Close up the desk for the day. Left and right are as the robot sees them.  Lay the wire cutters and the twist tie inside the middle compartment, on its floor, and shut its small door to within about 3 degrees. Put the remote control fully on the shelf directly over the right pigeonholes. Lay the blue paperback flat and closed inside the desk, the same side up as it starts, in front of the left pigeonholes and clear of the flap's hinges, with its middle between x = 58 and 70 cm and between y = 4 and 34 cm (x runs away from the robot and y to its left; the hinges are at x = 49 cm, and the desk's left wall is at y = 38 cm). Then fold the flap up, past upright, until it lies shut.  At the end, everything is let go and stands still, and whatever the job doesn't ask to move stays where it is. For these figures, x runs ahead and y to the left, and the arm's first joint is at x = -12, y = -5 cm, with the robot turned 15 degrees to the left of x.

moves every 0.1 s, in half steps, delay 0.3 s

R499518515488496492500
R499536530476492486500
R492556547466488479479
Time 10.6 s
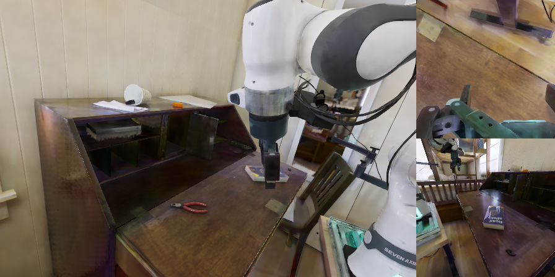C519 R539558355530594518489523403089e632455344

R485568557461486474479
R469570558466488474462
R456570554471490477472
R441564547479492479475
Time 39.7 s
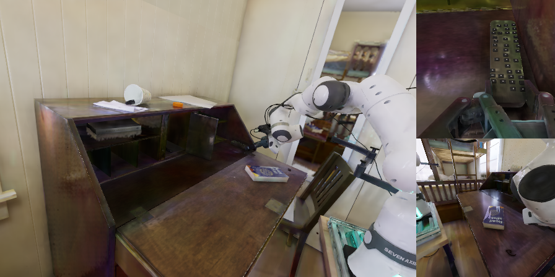C519 R578614552440560553566500575042e616507425

R502506496
R505488494
R509472491
R512450488
R516430486
R513420482
R511416477
R507432472
R505446471
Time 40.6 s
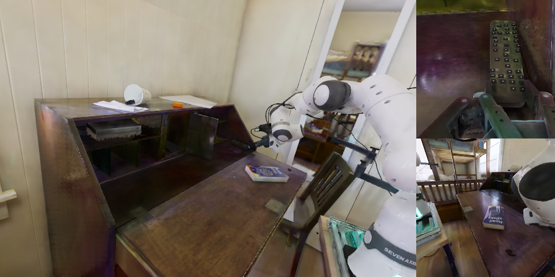C519 R579612553440559554567500575042e617507425

R505460471494498499490
R504468473494498499490
R502470474494498499490
R501470476494498499490
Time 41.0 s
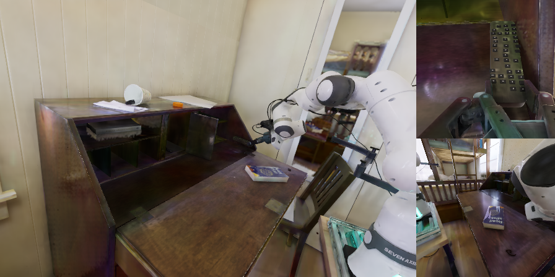C519 R580606553440559555566498575042e617503423

R500470478495500502490
R498474481
R498484486
R495496491
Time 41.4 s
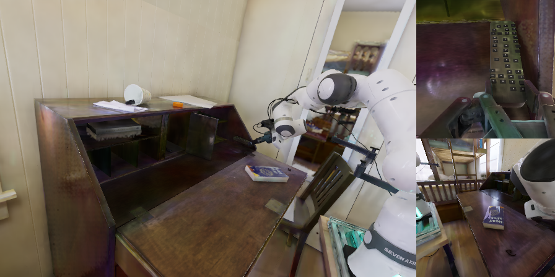C519 R581605552440560554566499575042e617501423

R495504496
R496506500
R497506505
R498502508
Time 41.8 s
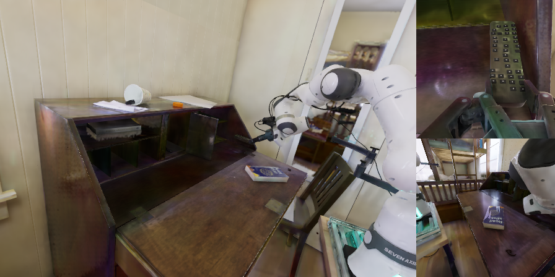C519 R581601550441560553567500574042e617497421

R498502508
R498502508
R498502508
R498502508
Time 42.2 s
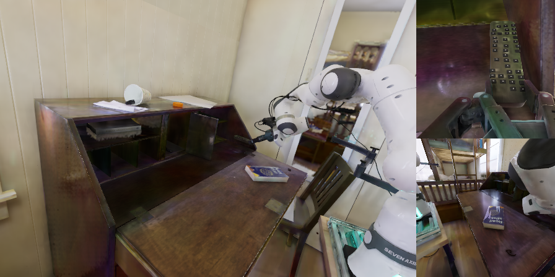C519 R581602549440560552566501575042e617497421

R498502508
R498502508
R482482505503500504490
R467464499504498506490
R450442493506500510490
R440426486507500512490
R437414483509502513490
R440408477510502512490
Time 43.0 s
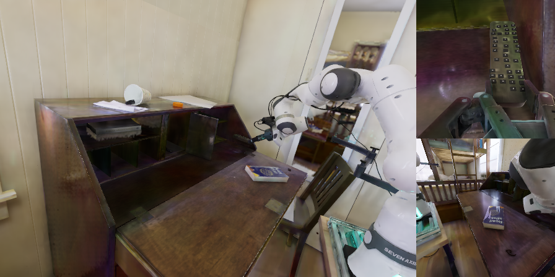C519 R578600550439559552565501576042e617497420

R445410471509502509490
R448416466506502505490
R447422458505502503490
R445428453504504502490
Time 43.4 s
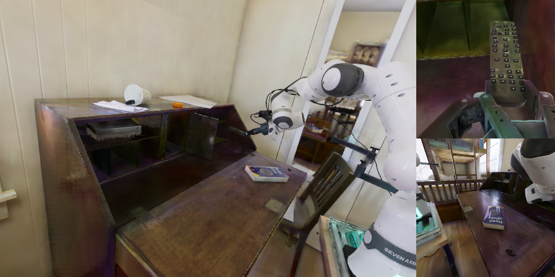C519 R568589550434553554565503576042e615494418

R441440447502506501490
R438450441503508499490
R438468432500508496490
R438482425501506494490
